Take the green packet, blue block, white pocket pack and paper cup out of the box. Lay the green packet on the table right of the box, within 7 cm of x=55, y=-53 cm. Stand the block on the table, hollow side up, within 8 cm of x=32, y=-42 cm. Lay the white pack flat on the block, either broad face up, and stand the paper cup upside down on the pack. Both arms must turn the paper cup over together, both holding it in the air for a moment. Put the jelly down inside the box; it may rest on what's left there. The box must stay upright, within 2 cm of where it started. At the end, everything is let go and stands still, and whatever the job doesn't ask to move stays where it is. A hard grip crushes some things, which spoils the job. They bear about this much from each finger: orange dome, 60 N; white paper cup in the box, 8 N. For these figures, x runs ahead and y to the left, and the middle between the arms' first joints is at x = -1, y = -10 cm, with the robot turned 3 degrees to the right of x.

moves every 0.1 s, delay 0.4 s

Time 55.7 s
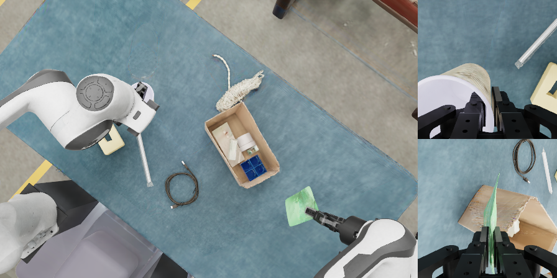C587 R573773213438572532432430523004e507688152 L455766288505600508438509422007e365663212

R506531497503506507496
R504531498503506507496
R504533499503506508496
R505532499503506508496
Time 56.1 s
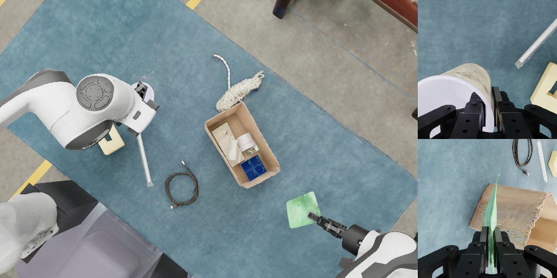C587 R577787209432560542446420527004e517699151 L455766288505600508438509422007e365663212

R505528499503505507496
R504516500502504504496
R503512501501503502496
R502511501501502502496
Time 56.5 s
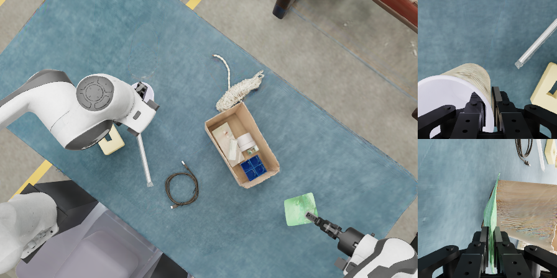C587 R578800208430552549456415528004e523707150 L455766288505600508438509422007e365663212

R502514501
R502513500501502502496
R502507500
R501505501
